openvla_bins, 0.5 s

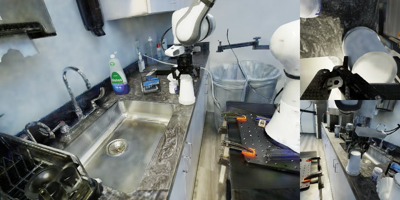R 192 -77 784, 18 87 46, 89 6 -46, 72. Camera 431, -14 -87 -48

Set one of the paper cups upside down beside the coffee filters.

128 127 128 129 127 128 208
